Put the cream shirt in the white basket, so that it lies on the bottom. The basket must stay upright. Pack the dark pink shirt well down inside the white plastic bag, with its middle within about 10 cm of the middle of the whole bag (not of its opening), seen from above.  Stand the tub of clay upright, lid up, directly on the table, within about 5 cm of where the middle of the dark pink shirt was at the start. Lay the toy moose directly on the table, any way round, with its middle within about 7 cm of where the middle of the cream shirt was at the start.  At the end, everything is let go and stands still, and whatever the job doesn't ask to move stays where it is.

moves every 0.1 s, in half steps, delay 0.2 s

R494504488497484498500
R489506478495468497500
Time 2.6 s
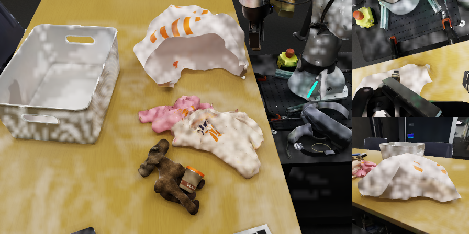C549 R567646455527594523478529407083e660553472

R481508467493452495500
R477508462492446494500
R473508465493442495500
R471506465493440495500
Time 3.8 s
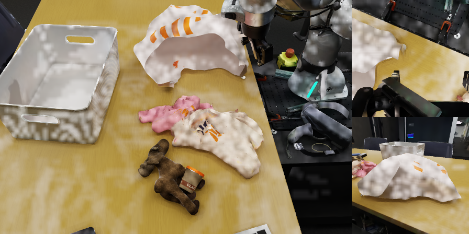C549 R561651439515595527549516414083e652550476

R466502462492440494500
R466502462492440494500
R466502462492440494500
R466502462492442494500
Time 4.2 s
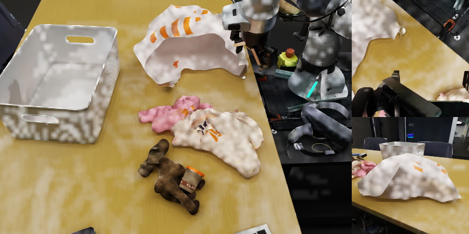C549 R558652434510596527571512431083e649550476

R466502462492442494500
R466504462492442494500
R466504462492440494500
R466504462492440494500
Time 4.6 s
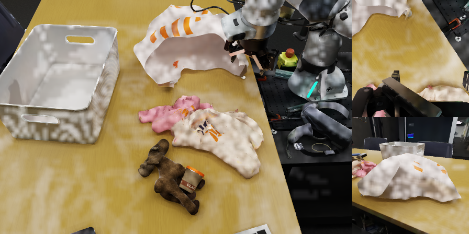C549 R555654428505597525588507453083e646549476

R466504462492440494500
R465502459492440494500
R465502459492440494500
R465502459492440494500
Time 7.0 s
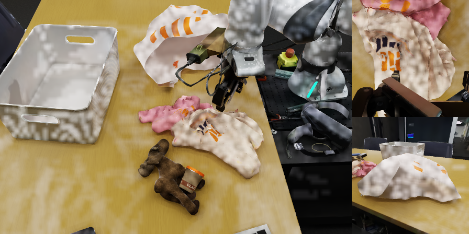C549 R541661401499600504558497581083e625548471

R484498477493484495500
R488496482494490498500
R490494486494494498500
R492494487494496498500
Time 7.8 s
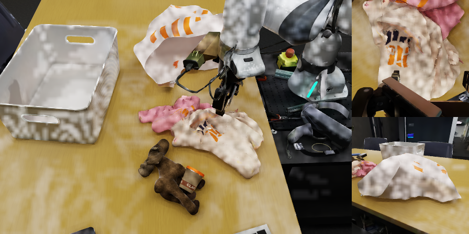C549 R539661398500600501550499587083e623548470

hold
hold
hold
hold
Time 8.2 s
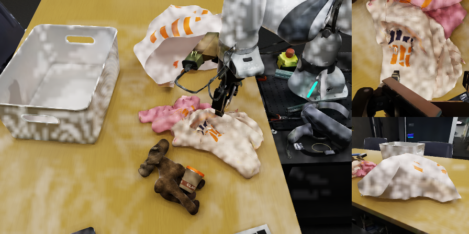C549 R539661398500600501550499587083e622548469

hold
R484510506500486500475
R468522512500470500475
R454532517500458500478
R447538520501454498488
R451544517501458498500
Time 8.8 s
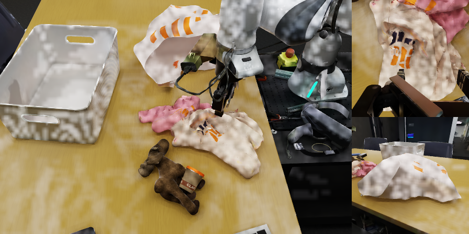C549 R536663399500600500539500592062e620549469

R459542513503466499500
R470538508502476501500
R479534505502484501500
R487528505502492501500
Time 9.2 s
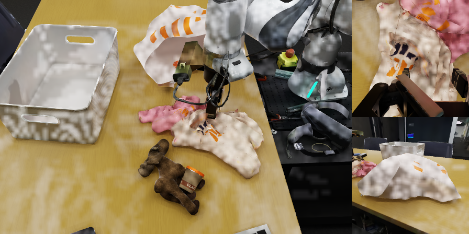C549 R530669401501600500522500598059e615550466

R491522506
R493520507
R494520508
R494520508
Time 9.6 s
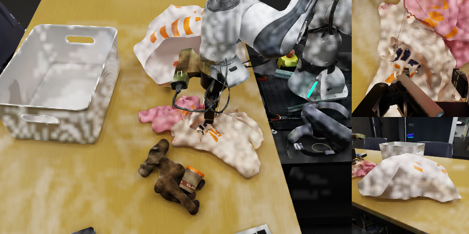C549 R529673400501600499519500598059e612550465

R496520509
R498516510
R499516512
R499516512
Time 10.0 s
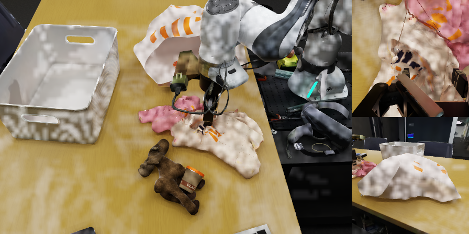C549 R529674400501600499519501598059e611551464

R499516512
R499516512
R501516513
R502514511
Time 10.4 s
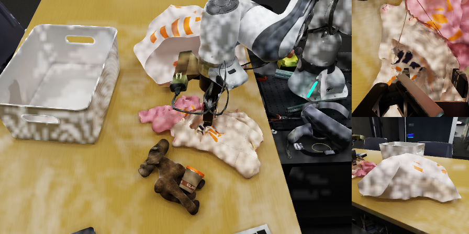C549 R528674400500600499519501598059e611551464

R503512509
R506510509
R507508507
R508508506
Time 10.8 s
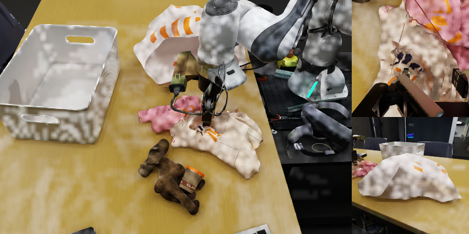C549 R528675400500600499519501598059e610551464

R508508506
R508506506
R508506506
R508506506
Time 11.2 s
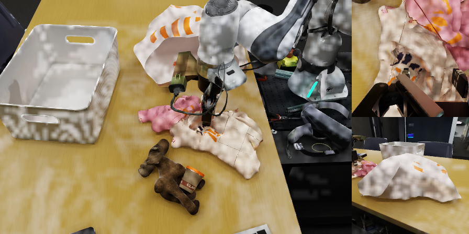C549 R528675401500600500518500598059e610551464

R508506506
R508506506
R508506506
R508506506503500499460
R508506506503500499460
R510506507503500499460
R511510512504500498460
R511514515503502495463
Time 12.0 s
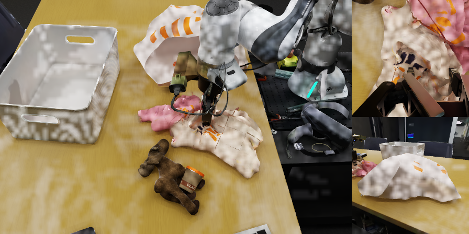C549 R527674399498600499518501598037e610551464

R513516516503502495470
R514516515503502495471
R516516516503502495471
R516516516503502495490
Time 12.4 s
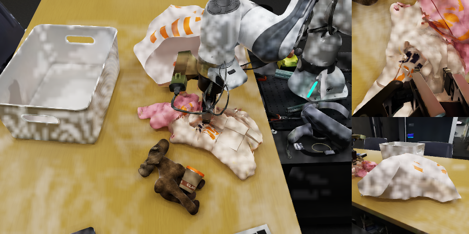C549 R527674399498600499517502598030e610551464

R516516516503502495490
R516516516503502495490
R516516516503502495490
R521502512503502495490
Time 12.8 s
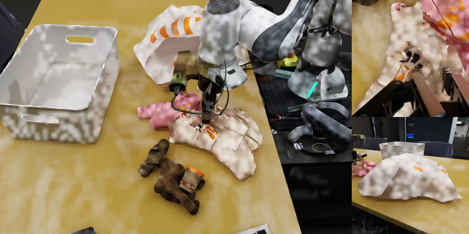C549 R527674399498600499518502598029e610551464

R526488508503502495490
R531468507503502495490
R537448503503502495490
R542410500503502495474
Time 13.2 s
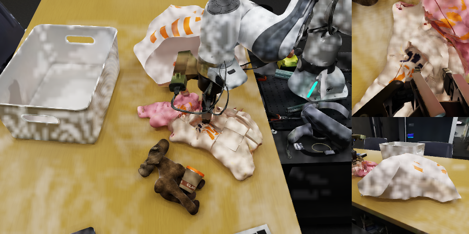C549 R527674399498600499517502598027e611551465

R542374492502502497477
R541342487501504498478
R539324483498504499478
R533360484497506501478
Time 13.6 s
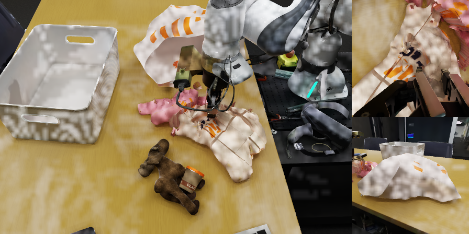C549 R531665400500600502516498599023e616549467

R534364482496506499490
R538364480497508498490
R542350475498508496490
R544336472495508497490
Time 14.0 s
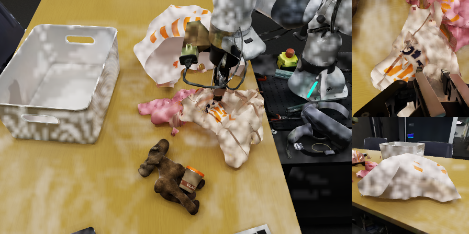C549 R533648399499600502515498599023e623548471

R537370475495506497490
R533408481495506497490
R527446485496506495490
R526466487496506495490
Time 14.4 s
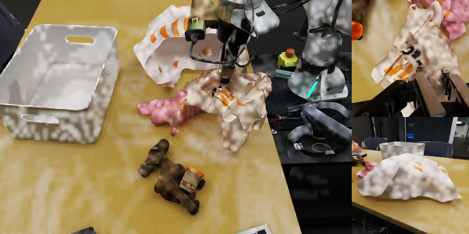C549 R535632397498600502515498599023e627548473

R525470485496506495490
R523468484496506495490
R518470488497506498490
R513476492
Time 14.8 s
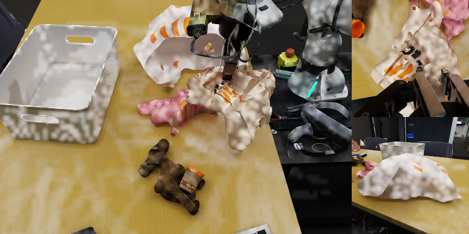C549 R537630397500600502516498599023e628548473

R508484498
R503494502
hold
R498504503
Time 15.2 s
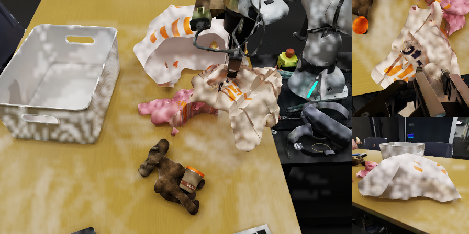C549 R539627395500600501518499598023e629547473

R498504503
R499504502
R499504502
R499504502
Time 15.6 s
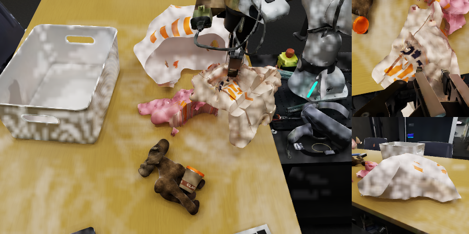C549 R539627395500600501518499598023e629547474

R499504502
R499504502
R499504502
R499504502
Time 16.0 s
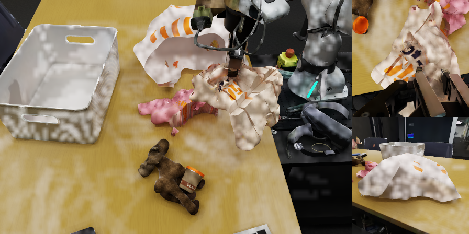C549 R539627395500600501518499598023e629547474

hold
hold
hold
hold
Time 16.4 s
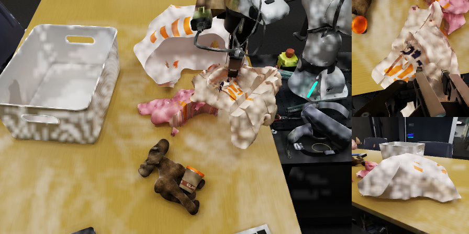C549 R539627396500600501518499598023e629547474

hold
hold
hold
hold
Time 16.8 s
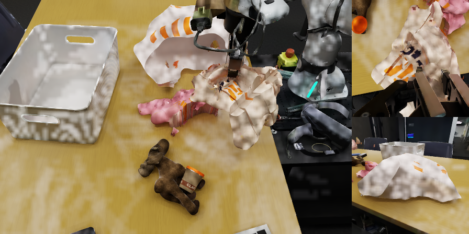C549 R539627396500600501518499598022e629547474

hold
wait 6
R461476514497510505490
R423450527493520507490
R389428540490528510490
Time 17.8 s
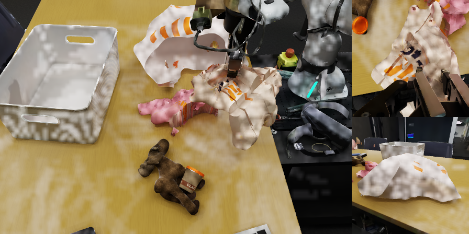C549 R538627396500600500519500598022e629547474

R371414542489534512490
R366412539488536514490
R365416533491536513490
R375428525492532512490
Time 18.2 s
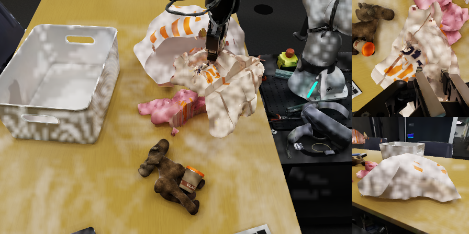C549 R522616403493600494533508594022e627548474

R386440521493528510490
R395450517496526509490
R423464510498518506490
R422468511498518506490
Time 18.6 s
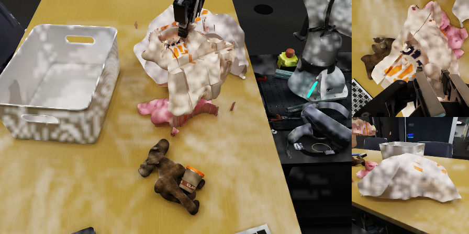C549 R506607408485598490546516587022e622548473

R416468515498520506490
R405466522497524508490
R420472517498520506490
R415478517495520507490
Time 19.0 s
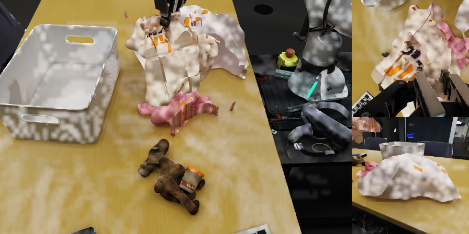C549 R496603411481598489553520582022e616549471

R411480516495520507490
R400480521494524508490
R419484515497518505490
R415488517495520507490
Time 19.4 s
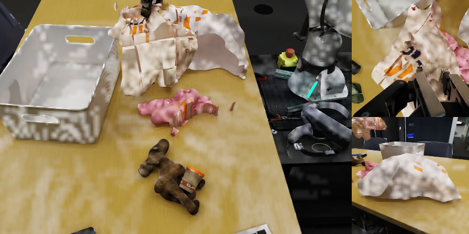C549 R485600415476596487560525576022e611550470

R411490516495520507490
R401490519494524508490
R418494513495518507490
R414498516495518507490
